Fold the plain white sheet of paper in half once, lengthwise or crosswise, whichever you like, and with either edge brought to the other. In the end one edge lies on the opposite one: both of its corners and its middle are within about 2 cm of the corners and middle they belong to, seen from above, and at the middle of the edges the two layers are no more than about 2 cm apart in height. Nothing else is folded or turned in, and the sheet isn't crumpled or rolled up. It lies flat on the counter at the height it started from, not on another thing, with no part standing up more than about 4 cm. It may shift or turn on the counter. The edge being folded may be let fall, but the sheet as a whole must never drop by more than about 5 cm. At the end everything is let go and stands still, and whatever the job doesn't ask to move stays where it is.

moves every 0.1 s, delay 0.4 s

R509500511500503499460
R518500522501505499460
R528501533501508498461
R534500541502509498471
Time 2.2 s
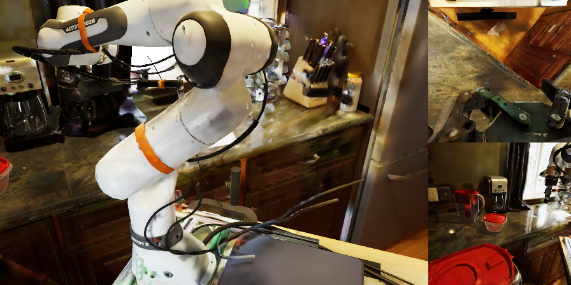C529 R401630471487598483460479411085e504546409

R536499543502508497481
R528498535502505498491
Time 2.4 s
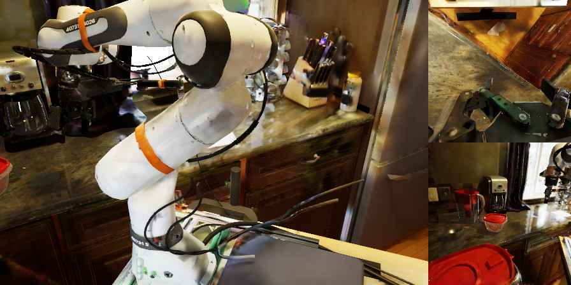C529 R402630472487598483459479411073e504546408

R528498535501505497500
R529498537501506497500
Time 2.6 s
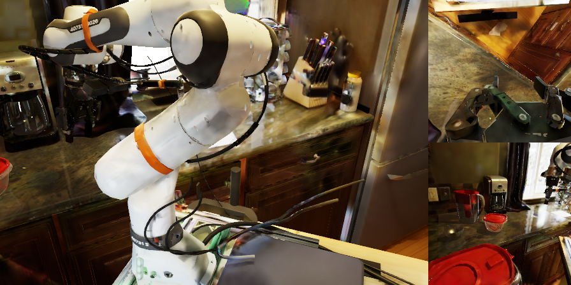C529 R407631477486598484454480414054e504546407

R534499542501507496500
R528499536501505497500
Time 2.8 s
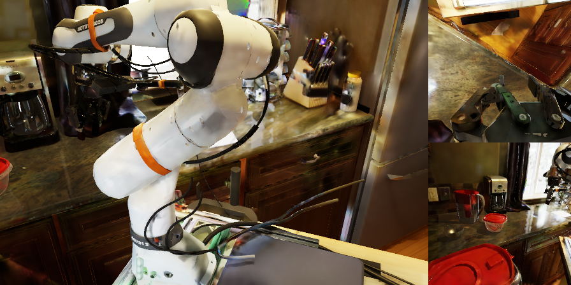C529 R411631482486598485450480416044e503546406

R529500537501505497500
R530500539502505496500
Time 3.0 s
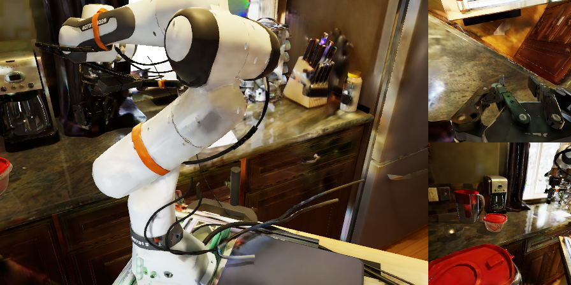C529 R414631486486598486447481417045e502546405

R534501543502506496500
R528500537502505497500
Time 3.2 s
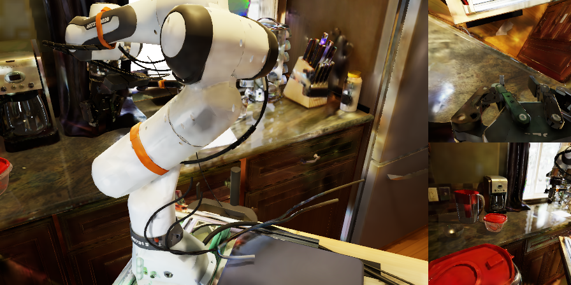C529 R420631492487598487443482420045e500545405

R528501539502505497500
R529502541503505497500
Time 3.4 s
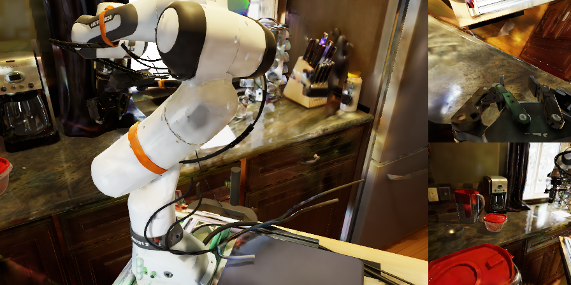C529 R422631494487598487441482421045e499544406

R533503546503506497500
R528503538502505497500
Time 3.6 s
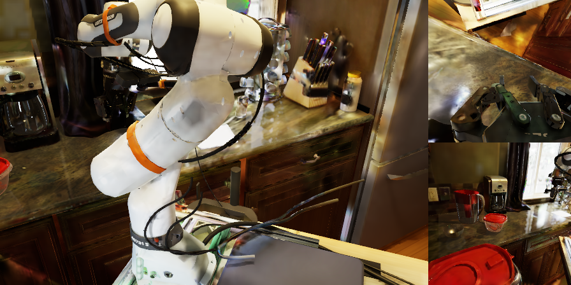C529 R428632500488599488437483424045e497542407

R529504539502505497500
R530504541503506496500
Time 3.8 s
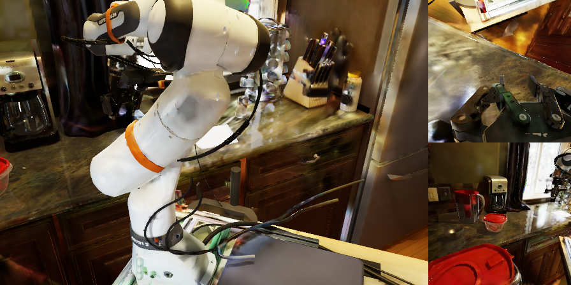C529 R430632503488599489435484426045e496541408

R534505546503507496500
R529504538502505496500
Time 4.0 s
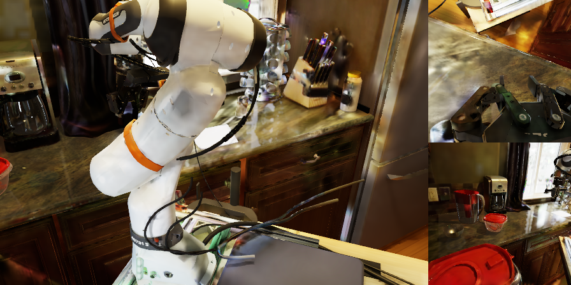C529 R435633509489599490432485429045e493540410

R531505539502505496500
R532506541502505496500
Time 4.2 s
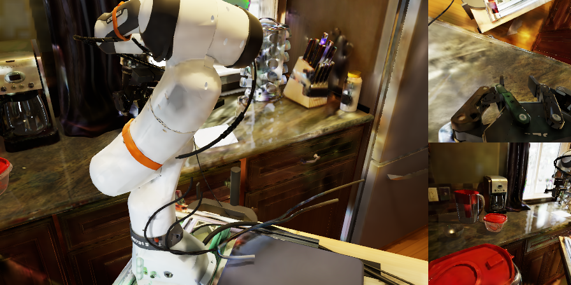C529 R437633512489599490430485431045e492539411

R535507545503506496500
R530505538503505496500
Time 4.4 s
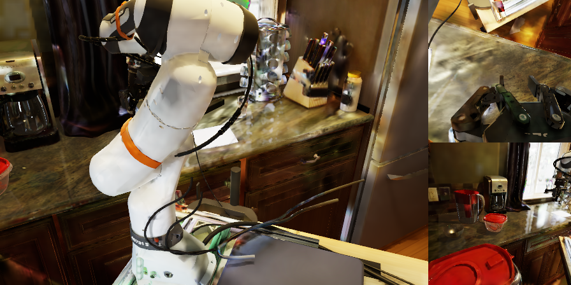C529 R442634517489599491426486434045e490538414

R531506539502505496500
R531507540502505496500
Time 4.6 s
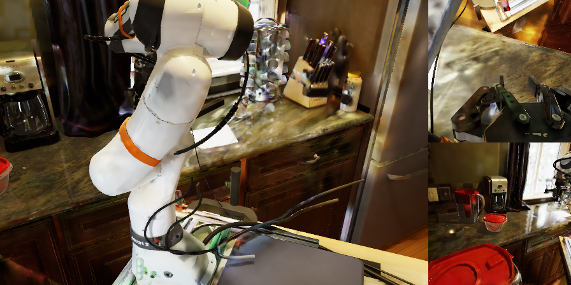C529 R446635523490599492424488437045e487536417

R534509544502506496500
R527507537502505497500
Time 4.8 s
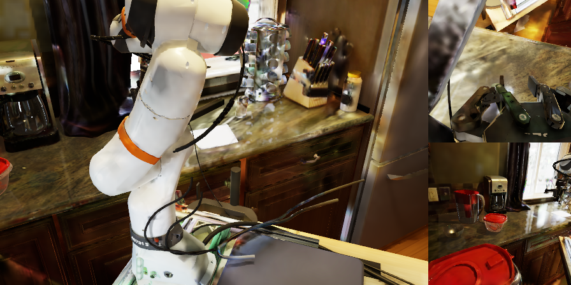C529 R449636526491599493422489439045e486535419

R525509538501505498500
R524510540502506498500
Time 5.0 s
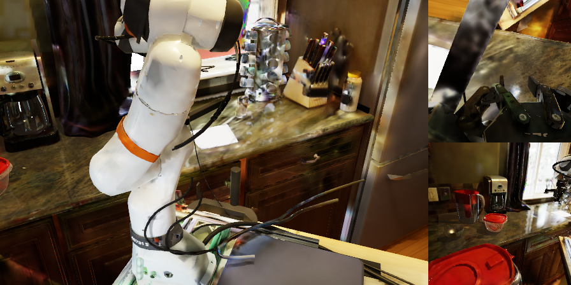C529 R455638532493600494419491442045e483534423

R527512544502507498500
R522510537501505498500
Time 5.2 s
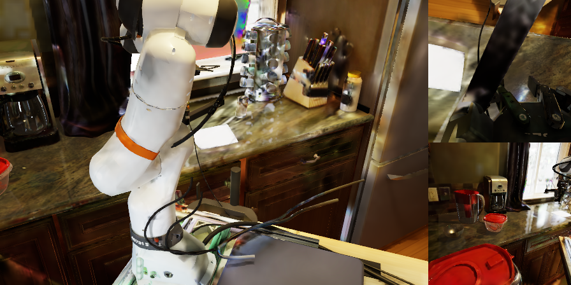C529 R459639536494600495417493445045e480533426

R523512538501505498500
R523515540502506497500
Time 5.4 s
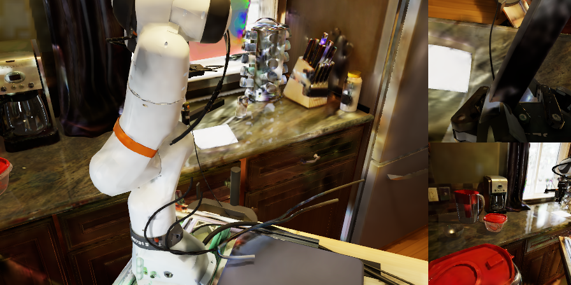C529 R462640539494600496416493447045e477533429

R527518544502507497500
R523515537502505497500
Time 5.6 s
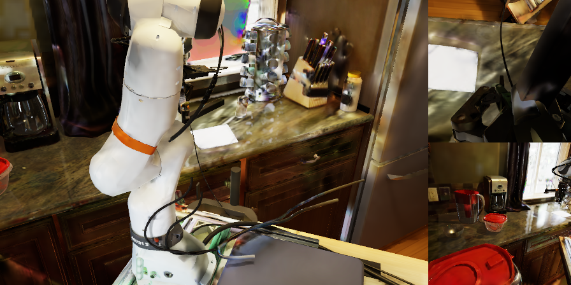C529 R466643543495600496413494451045e474532433

R524519537502505496500
R522521536502505496500
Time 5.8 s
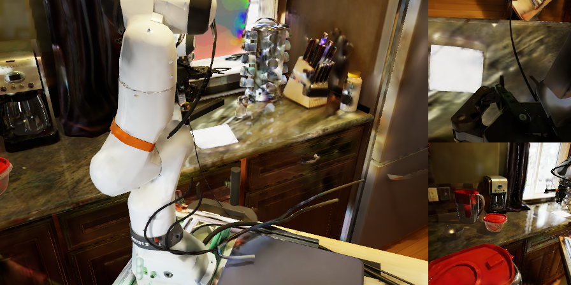C529 R469645548495600497411494455045e468532439

R523523535502505496500
R524522533502505495500
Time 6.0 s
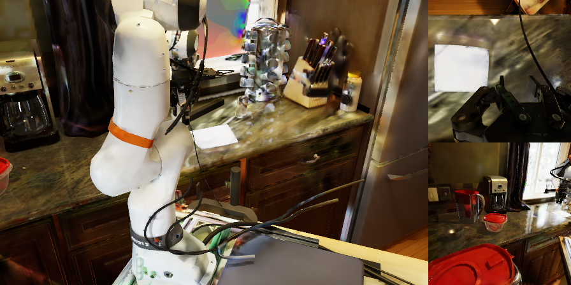C529 R472647551495600497410494457045e464533443

R520516526501503496500
R515514522501502497500
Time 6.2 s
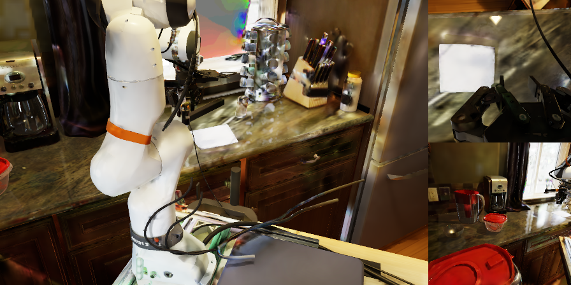C529 R474650555495600498408495460045e459534449

R510513519502502498500
R508512517
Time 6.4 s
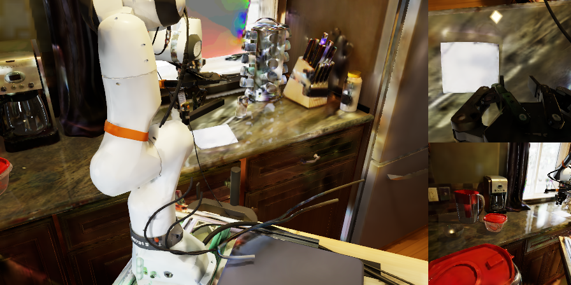C529 R478654559497600498407497464045e452537455

R507512515
R507510514502501500500
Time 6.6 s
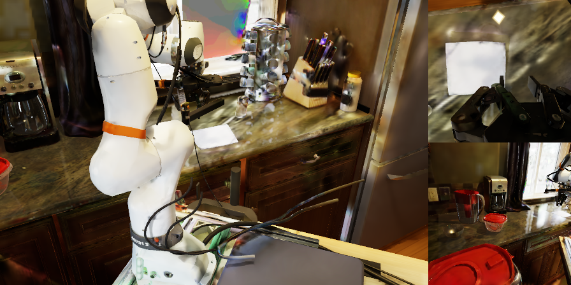C529 R480657561499600498406498465045e449538458

R506509514
R506508514502501500500
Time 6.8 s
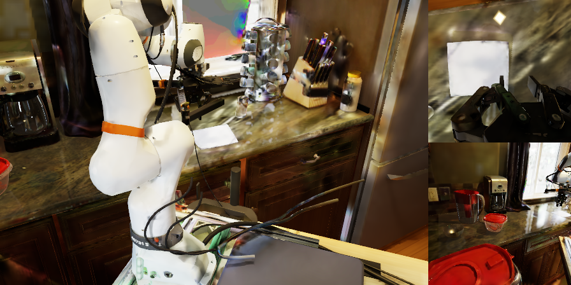C529 R480658562500600498406499466045e448539460

R506507514
R505506514503500500500
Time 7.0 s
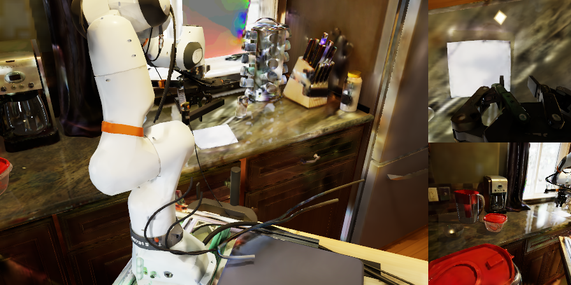C529 R481661562500600498405499468045e447540462

R504504513
R503502511
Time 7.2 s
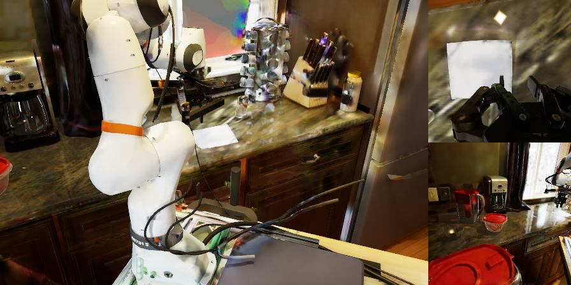C529 R481662563500600498405499468045e446541463

R502500510
R501499510
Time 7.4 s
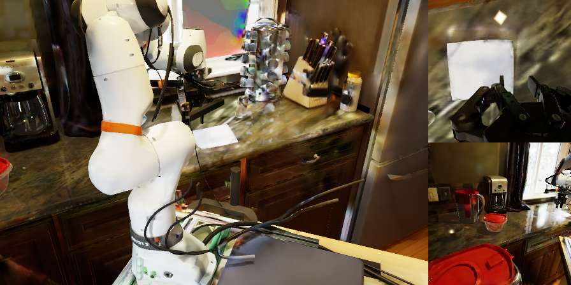C529 R482663563500600498405500469045e445542464

R501498510
R501498510
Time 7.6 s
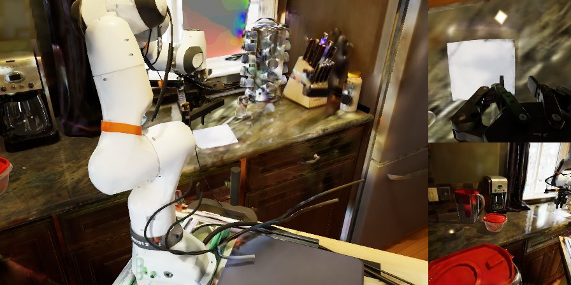C529 R482664564501600498405500469045e445542465

R502499508
R502500505
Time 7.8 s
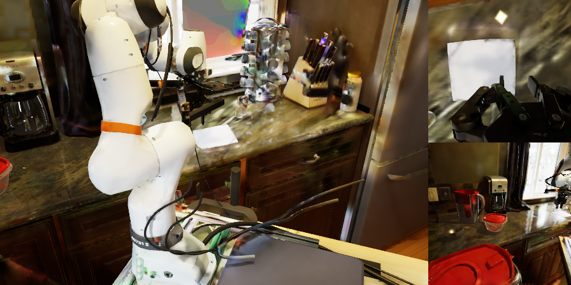C529 R482664564501600498405500469045e445542465

R501500503
hold
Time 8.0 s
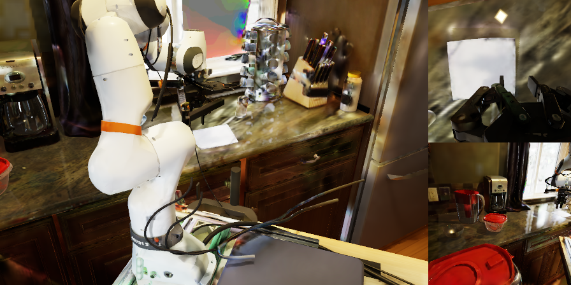C529 R482663565500600500405500469045e445542465

hold
hold
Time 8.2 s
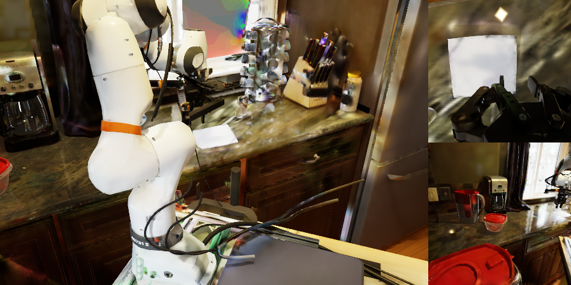C529 R483663566500600501405500468045e445543466

hold
hold
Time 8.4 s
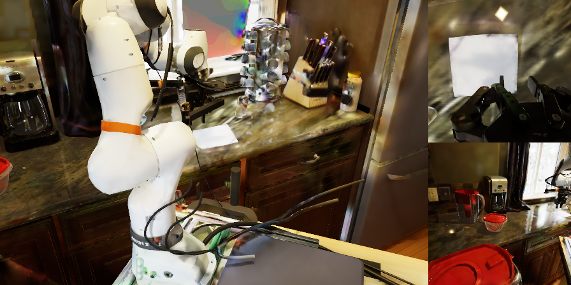C529 R483663566500600501405500468045e445543466

R500508495
R500515490500498500500
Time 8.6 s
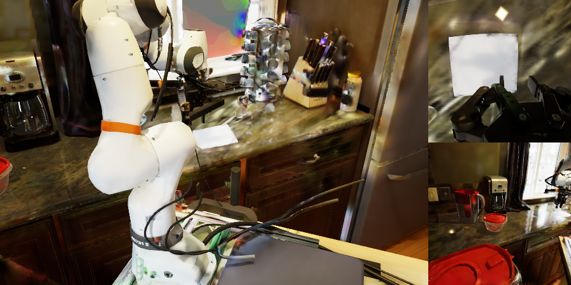C529 R483663566500600501405500468045e445543466

R500523486500497500500
R500528482499496500500
R500529480499496500500
R500529480500496500500
R499526485
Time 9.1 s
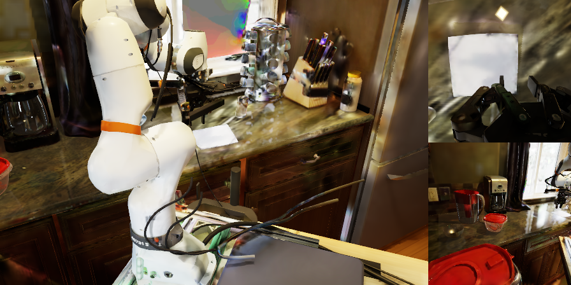C529 R483666566500600501406500467045e445543467

R499523489
R499518493
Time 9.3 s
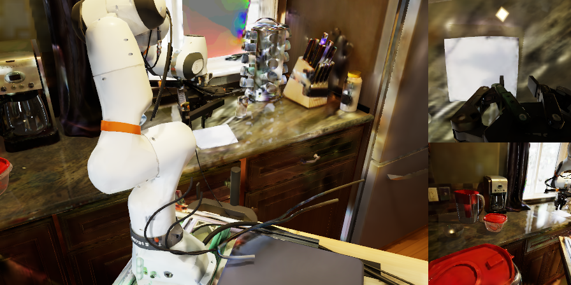C529 R483670563500600500406500465045e444544467

R500514495
R500510496
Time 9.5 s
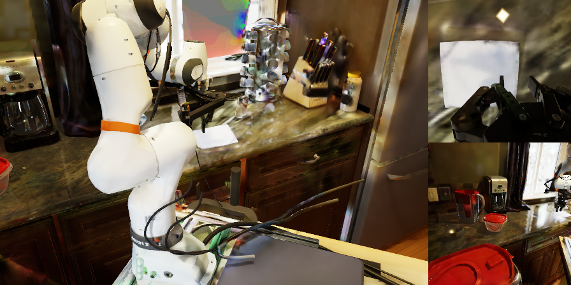C529 R483675561501600500407501463045e444545469

R499507496
R499504496500500500460
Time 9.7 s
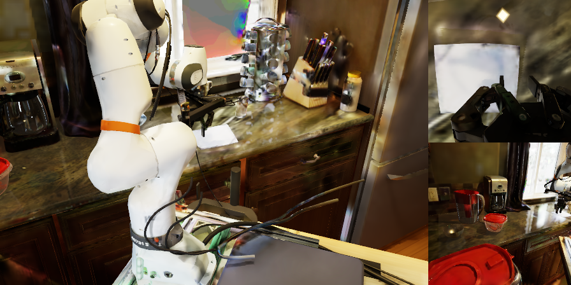C529 R483677561500600500407500463045e443546470

R499502496500500500460
R499501496500500500460
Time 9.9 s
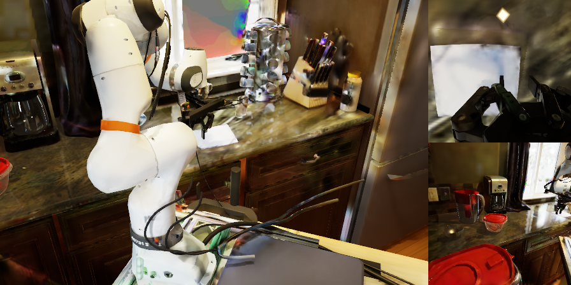C529 R483679561501600500407501463045e443546471

R499501497500500500468
R499501497500500500477
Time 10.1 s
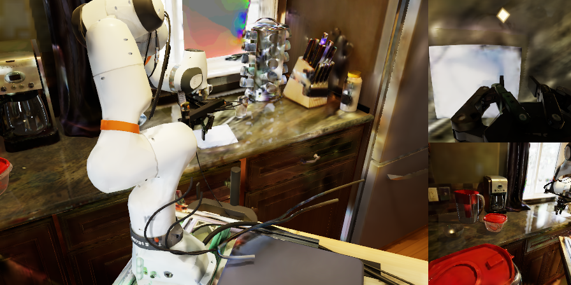C529 R483679560501600500407501463043e443546471

R499501497500500500487
R499501497500500500492
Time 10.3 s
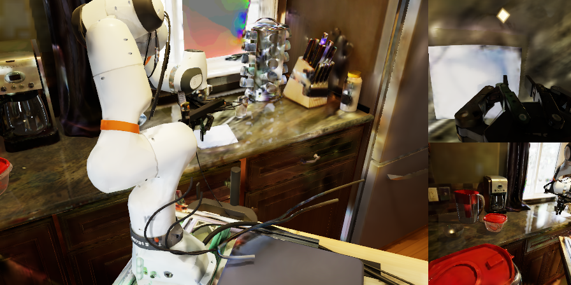C529 R483679560501600500407501463023e443547471

R499500497500500500492
R499500497500500501492
